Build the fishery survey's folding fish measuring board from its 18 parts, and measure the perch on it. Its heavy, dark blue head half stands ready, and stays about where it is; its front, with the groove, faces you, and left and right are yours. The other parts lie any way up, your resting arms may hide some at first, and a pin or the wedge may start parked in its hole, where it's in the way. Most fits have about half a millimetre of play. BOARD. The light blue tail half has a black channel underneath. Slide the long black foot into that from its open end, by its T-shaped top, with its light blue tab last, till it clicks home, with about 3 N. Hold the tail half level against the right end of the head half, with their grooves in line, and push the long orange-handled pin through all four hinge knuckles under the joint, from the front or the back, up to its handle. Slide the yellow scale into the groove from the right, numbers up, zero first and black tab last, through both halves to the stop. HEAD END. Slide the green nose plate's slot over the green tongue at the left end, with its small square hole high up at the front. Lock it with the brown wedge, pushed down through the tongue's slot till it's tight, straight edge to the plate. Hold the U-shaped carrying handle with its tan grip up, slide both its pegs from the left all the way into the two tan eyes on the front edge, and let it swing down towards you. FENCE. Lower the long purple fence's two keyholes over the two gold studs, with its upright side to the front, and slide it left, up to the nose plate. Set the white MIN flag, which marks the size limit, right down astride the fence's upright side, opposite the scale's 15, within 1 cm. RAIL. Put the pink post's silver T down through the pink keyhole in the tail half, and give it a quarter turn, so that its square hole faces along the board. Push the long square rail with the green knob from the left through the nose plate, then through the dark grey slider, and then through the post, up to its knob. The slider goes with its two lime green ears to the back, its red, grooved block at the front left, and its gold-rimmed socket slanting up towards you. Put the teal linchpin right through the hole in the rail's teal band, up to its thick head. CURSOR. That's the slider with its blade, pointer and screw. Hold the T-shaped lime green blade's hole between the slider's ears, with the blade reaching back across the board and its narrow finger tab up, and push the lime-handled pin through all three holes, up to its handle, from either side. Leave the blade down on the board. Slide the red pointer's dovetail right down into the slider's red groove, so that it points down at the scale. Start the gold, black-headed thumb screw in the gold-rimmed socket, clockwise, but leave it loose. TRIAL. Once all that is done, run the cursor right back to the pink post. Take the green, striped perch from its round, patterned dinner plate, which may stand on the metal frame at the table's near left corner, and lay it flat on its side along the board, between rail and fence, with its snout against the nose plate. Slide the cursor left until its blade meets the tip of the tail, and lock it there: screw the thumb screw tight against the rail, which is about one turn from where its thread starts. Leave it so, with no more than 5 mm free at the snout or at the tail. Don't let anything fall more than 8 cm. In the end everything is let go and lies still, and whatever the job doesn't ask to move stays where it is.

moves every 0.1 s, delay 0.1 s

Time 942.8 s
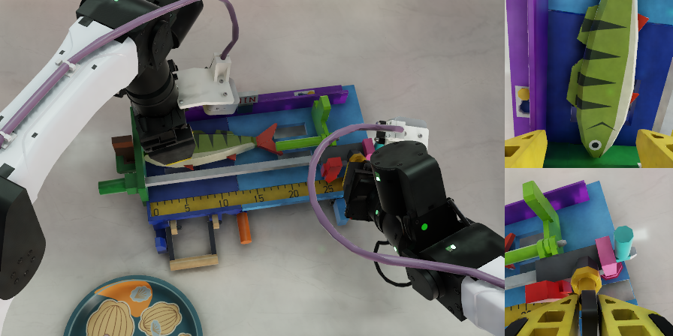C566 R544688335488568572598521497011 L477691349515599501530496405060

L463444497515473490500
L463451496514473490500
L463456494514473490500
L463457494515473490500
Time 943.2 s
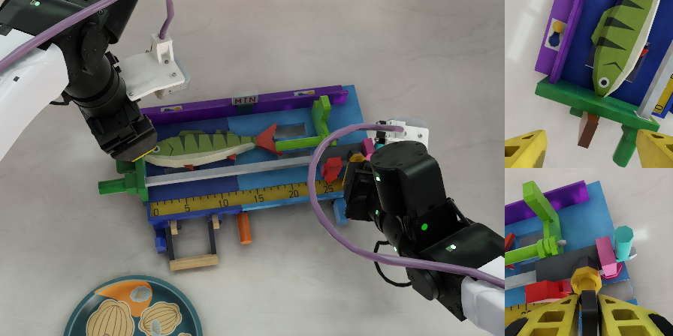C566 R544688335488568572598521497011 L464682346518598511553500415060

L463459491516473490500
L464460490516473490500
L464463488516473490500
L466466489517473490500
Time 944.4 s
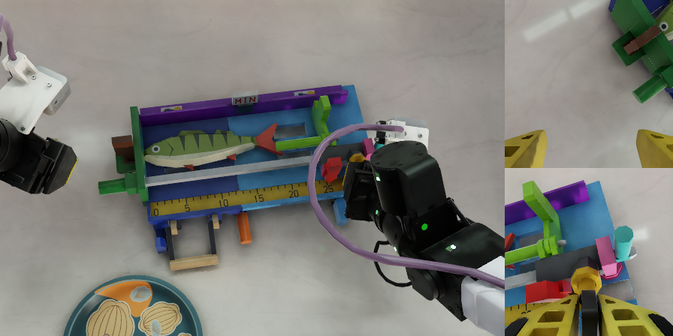C566 R544688335488568572598521497011 L440677333517592535590500456060

L490477498512490496500
L490476497513491496500
L489476497513491496500
L491476499512492497500
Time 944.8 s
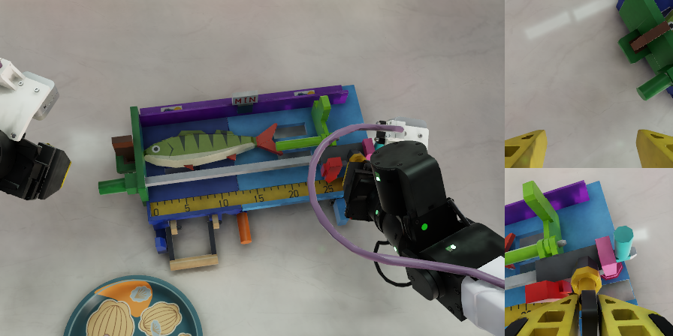C566 R544688335488568572598521497011 L438677331517591537593498462060

L494476501512494498500
L496477502511496498500
L497478502511497498500
L497477502511497498500
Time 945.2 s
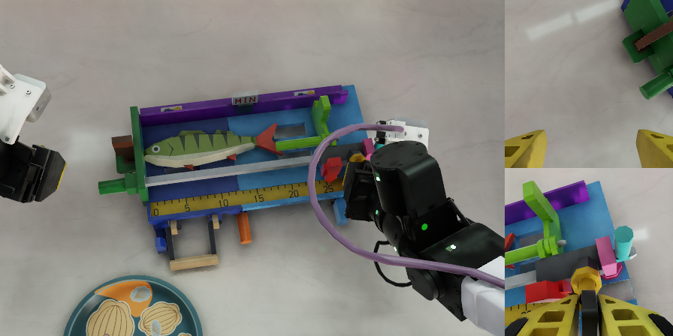C566 R544688335488568572598521497011 L437677331517591539594498465060

L497477502511497498500
L497478502510497499500
L498483502508498499500
L499491501504499499500
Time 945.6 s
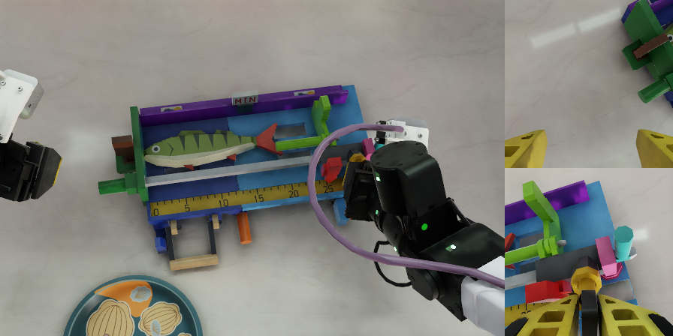C566 R544688335488568572598521497011 L436673331517587545594499467060

L499498500
hold
hold
hold
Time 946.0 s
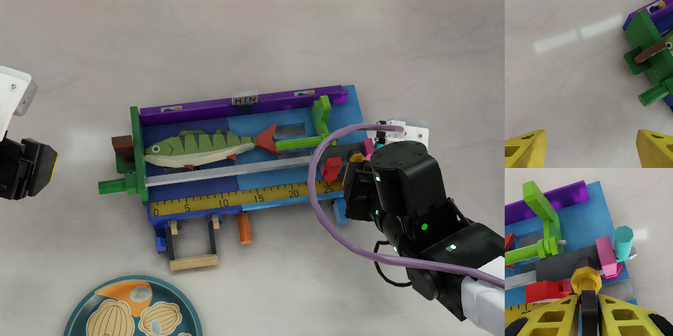C566 R544688335488568572598521497011 L436671332517586548595500468060

hold
R492500499
R485500498
R479500497
R475500497
R479500498
R481500498
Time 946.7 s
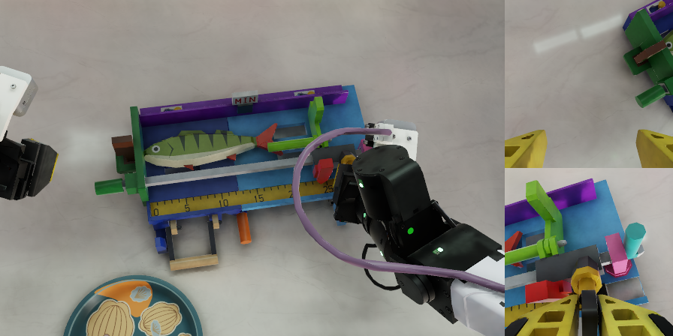C566 R540688334489568573598519497011 L436671332517586548595500468060

R482500499
R480500499
R480500498
R482500498
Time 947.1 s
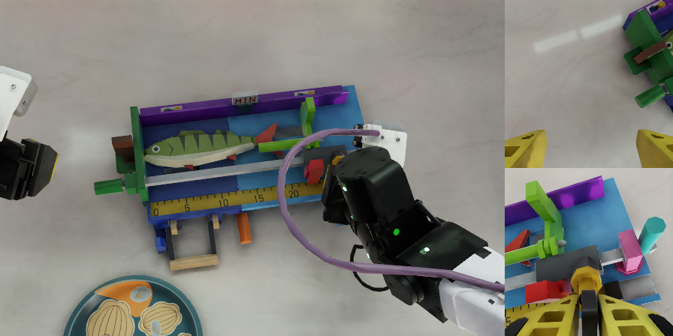C566 R537688334490568573598519496011 L436671332517586548595500468060

R482500498
R481500498
R482500498
R485500499
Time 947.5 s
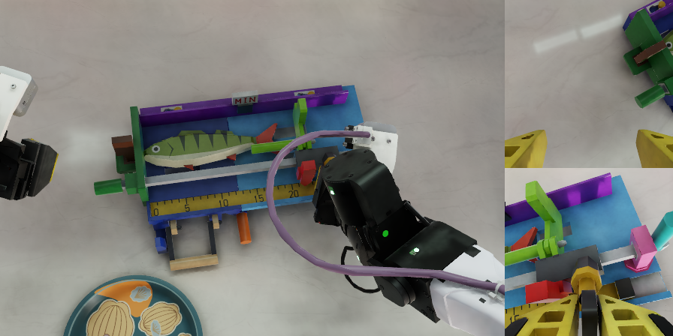C566 R535688334490568573598519496011 L436671332517586548595500468060

R488500499
R489500499
R489500499
R489500499
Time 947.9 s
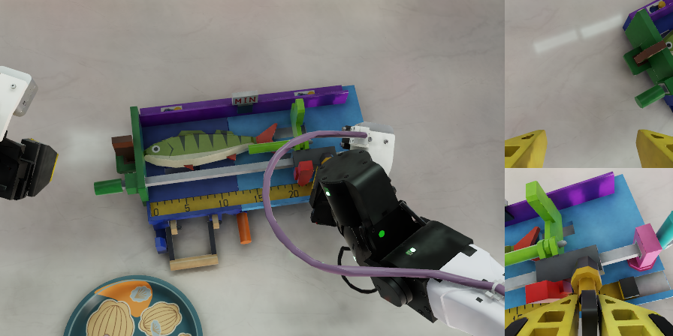C566 R534688334490568573598519495011 L436671332517586548595500468060

R490500500
R495500500
R497500500
hold
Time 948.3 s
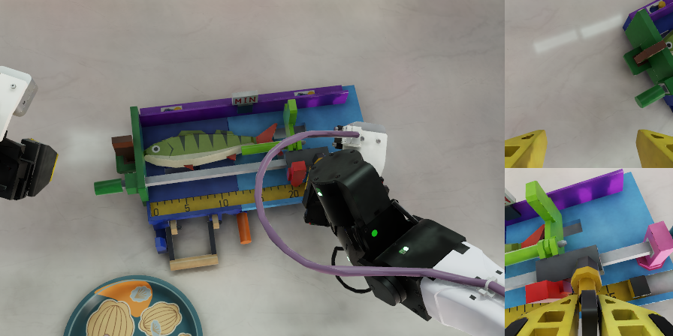C566 R532688333489568573598520496011 L436671332517586548595500468060

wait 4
L503506499499507501494
L506512499498514502494
L509518498497521502488
L512523497496526501488
L513525497496528500488
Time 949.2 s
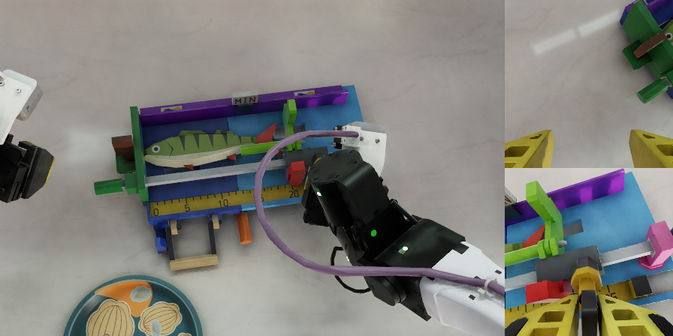C566 R532688333489568573598520496011 L436674331519587545591502459048

L515524497497530499488
L516523497499530498488
L517522497500531497488
L517522497501531496488
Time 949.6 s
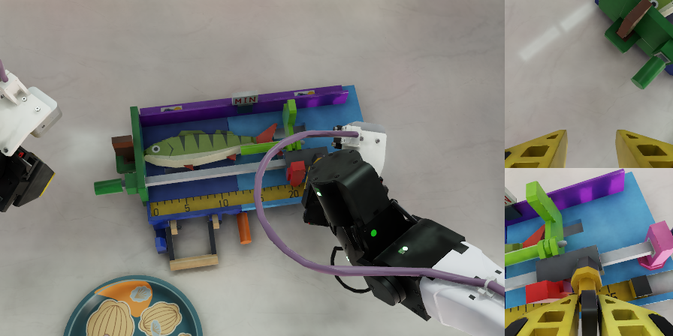C566 R532688333489568573598520496011 L438681331527589535579500438030

L517521498502531494488
L517522497503530493488
L518521497504530492490
L518521497505530492492
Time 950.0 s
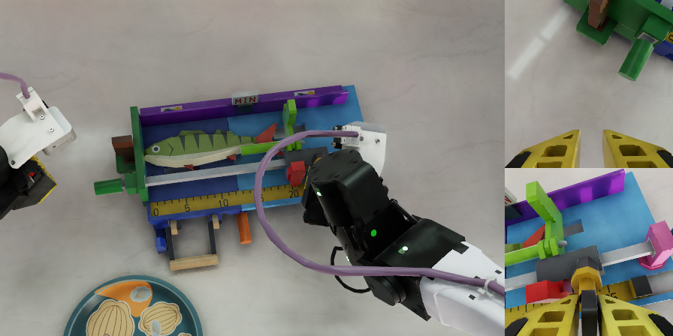C566 R531688333489568573598520496011 L440688330538589527561499421012

L518520497505530491494
L515514497504522492495
L517512496504519492500
L518509496504516492500
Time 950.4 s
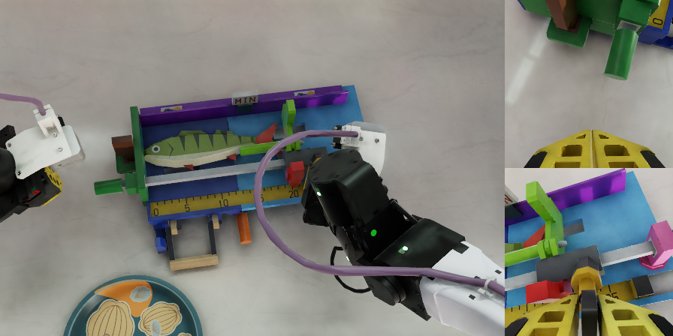C566 R531688333488568572598520497011 L443693330546586521541500409000

L519510496502514492500
L518510496501512493500
L518508496500509494500
L518507496499507494500
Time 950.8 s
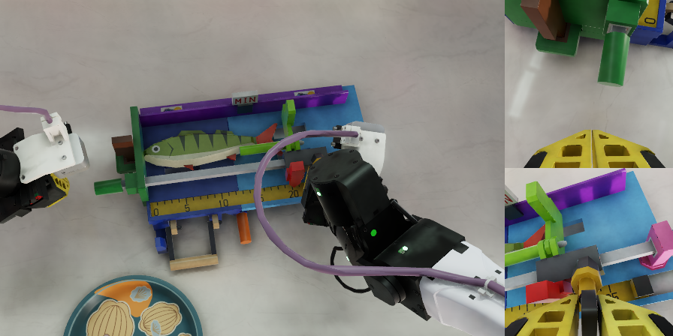C566 R531688333488568572598520497011 L445696331551584520533502406000

L520506496499506495500
L521507495498505495500
L518506494497504495500
L514505494497503495500
